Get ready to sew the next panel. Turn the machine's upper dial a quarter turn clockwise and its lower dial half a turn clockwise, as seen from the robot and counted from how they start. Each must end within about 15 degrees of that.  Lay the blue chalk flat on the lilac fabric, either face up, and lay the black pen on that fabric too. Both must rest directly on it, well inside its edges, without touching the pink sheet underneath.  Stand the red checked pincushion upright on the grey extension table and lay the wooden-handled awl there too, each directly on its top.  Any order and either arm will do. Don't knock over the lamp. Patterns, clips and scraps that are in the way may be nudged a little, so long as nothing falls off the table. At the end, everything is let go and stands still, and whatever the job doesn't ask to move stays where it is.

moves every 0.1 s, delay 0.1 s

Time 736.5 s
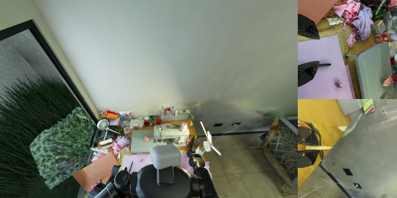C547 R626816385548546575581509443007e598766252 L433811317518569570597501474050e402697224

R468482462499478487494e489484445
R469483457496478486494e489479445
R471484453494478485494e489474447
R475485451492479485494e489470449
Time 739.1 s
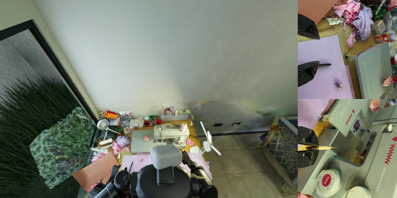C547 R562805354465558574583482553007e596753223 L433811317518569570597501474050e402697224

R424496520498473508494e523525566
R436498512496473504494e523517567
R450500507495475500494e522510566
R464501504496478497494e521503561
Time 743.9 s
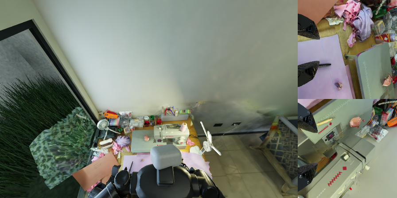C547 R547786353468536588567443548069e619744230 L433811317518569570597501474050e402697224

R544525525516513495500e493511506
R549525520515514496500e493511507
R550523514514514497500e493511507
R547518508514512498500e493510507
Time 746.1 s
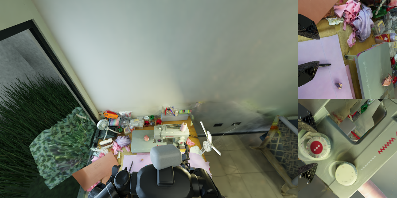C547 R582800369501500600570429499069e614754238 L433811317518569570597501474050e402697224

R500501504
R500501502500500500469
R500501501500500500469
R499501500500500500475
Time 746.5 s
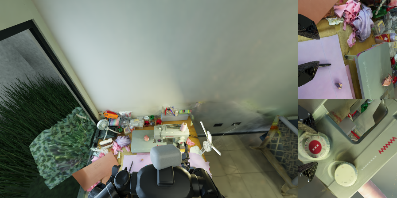C547 R581800371501500600570429499058e613754239 L433811317518569570597501474050e402697224

R501499501500501500487
R501499501500501500487
R501499501500501500486
hold
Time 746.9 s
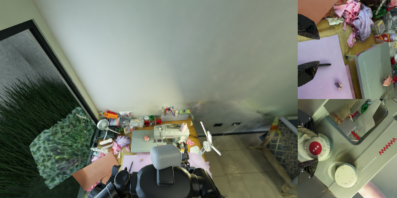C547 R581800370501500600570429499052e613755239 L433811317518569570597501474050e402697224

hold
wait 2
R501499500500500522490
R501499500500500545490
R501499501501500552490
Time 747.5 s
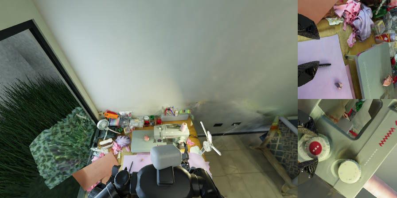C547 R581800370501501600585447499052e612755239 L433811317518569570597501474050e402697224

R501500501501501552490
R501500501501501553490
R501499501500501553490
R501500501500501552490
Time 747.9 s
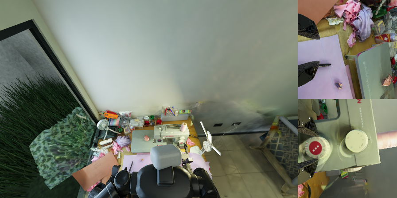C547 R581801370501501600598522499052e607759240 L433811317518569570597501474050e402697224

R501499501500501552490
R501499501500501531518
R501499500500500509518
R501500500500500500515
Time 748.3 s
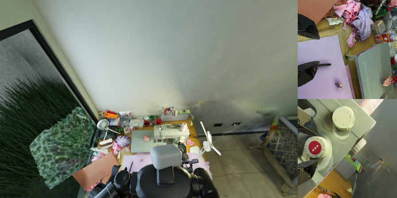C547 R581800371502501600571570498058e604760239 L433811317518569570597501474050e402697224

R500500500500500500507
hold
hold
hold
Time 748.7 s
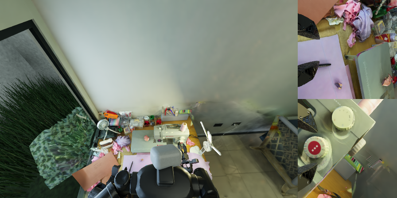C547 R581800371501501600571570499069e604760239 L433811317518569570597501474050e402697224

hold
R500500500500500477500
R500500500500500455500
R502501501500500447500
R503501501500500446500
R504499501501500446500
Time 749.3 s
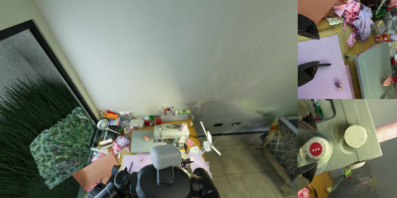C547 R580801370502501600599516498069e607759241 L433811317518569570597501474050e402697224

R503497501501500447500
R502496500500500448500
R500494500501499448500
R499495499501499470469
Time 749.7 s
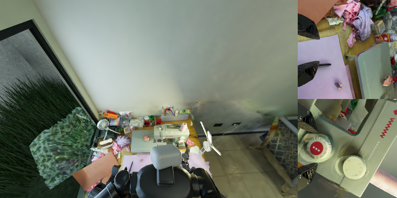C547 R582801371502501600581441499069e614755241 L433811317518569570597501474050e402697224

R497497499501499493469
R498500499500500500475
R500499500500500500486
R500499500500500500486
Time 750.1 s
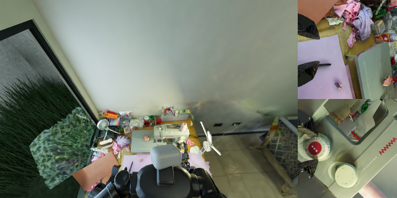C547 R581800371501500600570429499053e615754241 L433811317518569570597501474050e402697224

R500499500501500500486
R500499500501500522490
R501499500500500545490
R501499500500501553490
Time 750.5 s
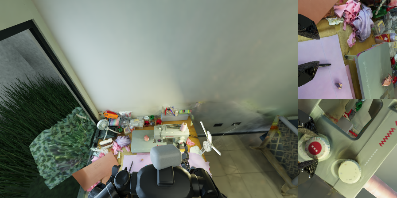C547 R581801371501500600584446499053e614755241 L433811317518569570597501474050e402697224

R501499500501501552490
R501499500501501552490
R501499500501501553490
R501499500500501553490
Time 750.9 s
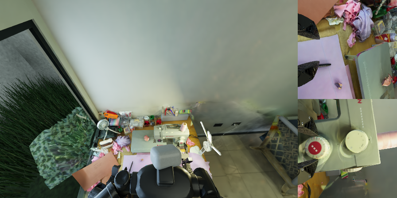C547 R581801371501501600598521499053e609758241 L433811317518569570597501474050e402697224

R501499500500501553490
R501499500500501531490
R501499500501501508490
hold
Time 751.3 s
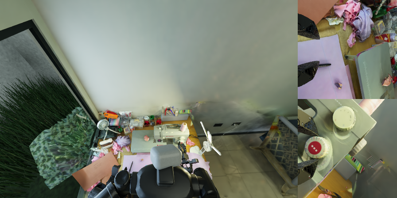C547 R581800371501501600572570498053e606760240 L433811317518569570597501474050e402697224

hold
hold
hold
R501499500500500500518
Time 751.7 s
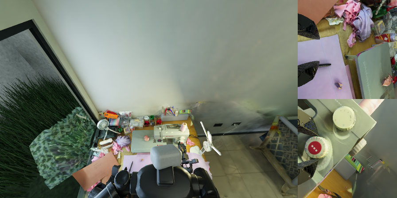C547 R581800371501501600572570499053e605760240 L433811317518569570597501474050e402697224

R501499500500500500517
R500500500500500500515
R499501500500500500507
hold
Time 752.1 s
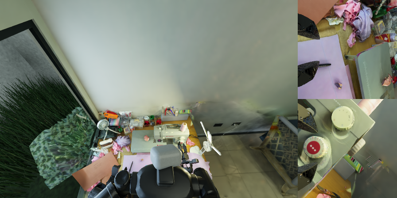C547 R581800371502500600572570498068e606760240 L433811317518569570597501474050e402697224

hold
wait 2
R499500493500499492500
R499500486500500484500
R502501482499500481500
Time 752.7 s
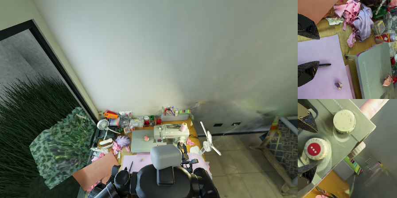C547 R581799369501500600577564499069e606759240 L433811317518569570597501474050e402697224

R502500483499500481500
R503499490499501466500
R502500496500501450500
R505500500500500444500
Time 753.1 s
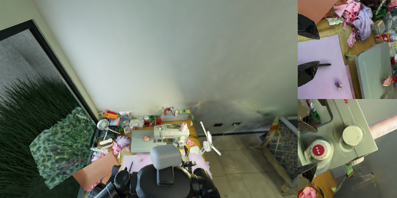C547 R580799364501500600597526499069e608756237 L433811317518569570597501474050e402697224

R507499500500500445500
R504485501501500462500
R501474502501500478500
R499469502501500484500
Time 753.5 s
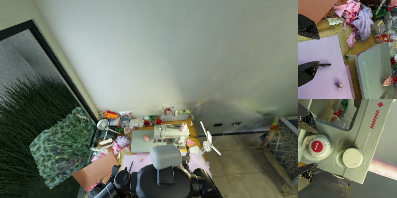C547 R581797365502501600592462499069e615752236 L433811317518569570597501474050e402697224

R499470501501500485500
R499471501501500485500
R499471502500500484500
R499470502500500484500
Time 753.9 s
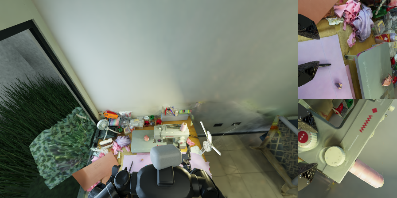C547 R581786366502500600581441498069e620747234 L433811317518569570597501474050e402697224

R498469502501499485500
R498482501501499491500
R499493500
hold
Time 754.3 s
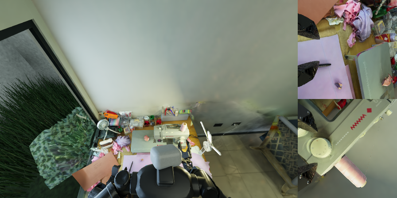C547 R581777367502499600570429498069e623744234 L433811317518569570597501474050e402697224

hold
hold
R500500504
R500500508
R500499509
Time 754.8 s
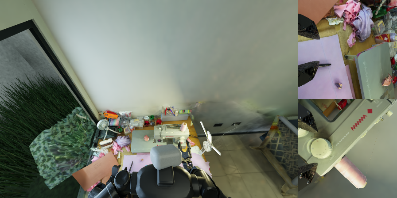C547 R581777367501499600570428499069e623744234 L433811317518569570597501474050e402697224

R500500507
R500500506
R500500506
R500501506
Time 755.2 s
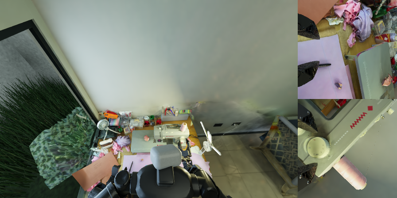C547 R581777370501499600570428498069e622745236 L433811317518569570597501474050e402697224

R500501506
R500501504
R500500502499500501469
R500501501499500501469
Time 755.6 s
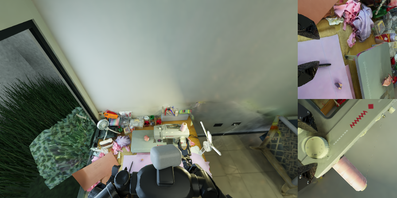C547 R581777372501499600570428499066e622746237 L433811317518569570597501474050e402697224

R500499501500500500475
R500500500500500500486
R500500500500500500486
R500500500500500500486
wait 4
R500500500500500522490
R500500500500500545490
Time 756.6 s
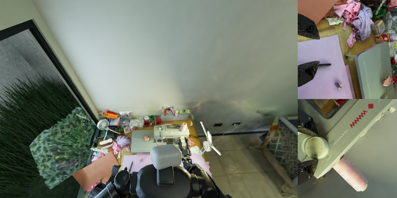C547 R581777372501500600574433499053e621747237 L433811317518569570597501474050e402697224

R501500500500501553490
R501501500500501553490
R501500500501501553490
R501500500501501553490
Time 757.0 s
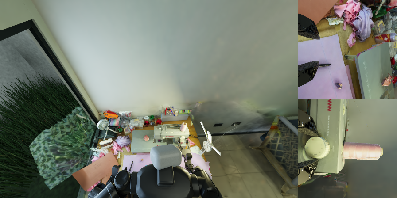C547 R580777372501501600600502499053e614751233 L433811317518569570597501474050e402697224

R501500500500501553490
R501500500500500553490
R502500500500500530490
R502501500500501508490
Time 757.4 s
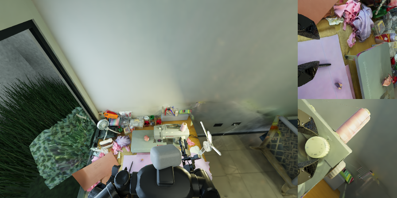C547 R580777372501500600574567499053e607754231 L433811317518569570597501474050e402697224

hold
hold
hold
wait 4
R501500500500501500517
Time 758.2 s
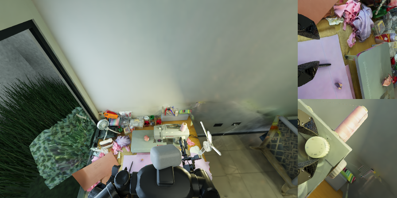C547 R580777372501500600571570499053e606754231 L433811317518569570597501474050e402697224

R501500500500500500517
R501501500500500500515
R498499500500499499507
R497499500
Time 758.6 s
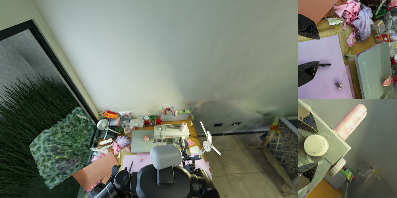C547 R581777372502501600571570498068e606754231 L433811317518569570597501474050e402697224

R498499500
hold
hold
R500500491
R500500482
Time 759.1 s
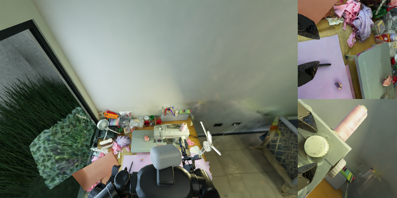C547 R580777372502500600571570499069e606754230 L433811317518569570597501474050e402697224

R500495475
R500491475
R500491480
R500483479
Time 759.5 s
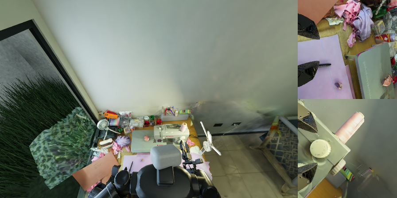C547 R580775363502501600571570498069e608748224 L433811317518569570597501474050e402697224

R500472475
R500480483
R500494494
hold
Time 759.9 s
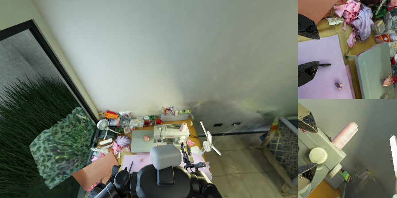C547 R580768356501501600571570499069e610742219 L433811317518569570597501474050e402697224

hold
hold
hold
hold
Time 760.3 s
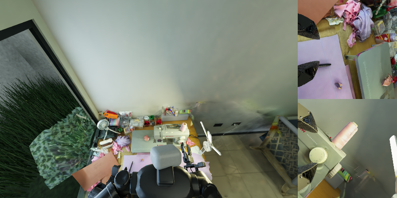C547 R580767356502501600572570498069e610742219 L433811317518569570597501474050e402697224

hold
hold
hold
hold
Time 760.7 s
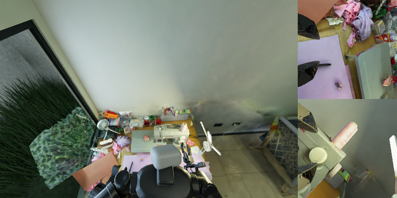C547 R580767356502501600572570498069e610742219 L433811317518569570597501474050e402697224

hold
hold
hold
hold
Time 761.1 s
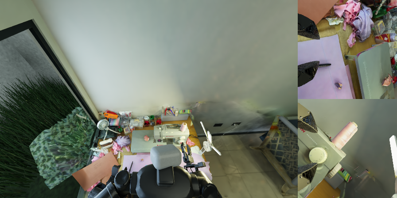C547 R580767356502501600572570498069e610742219 L433811317518569570597501474050e402697224

done
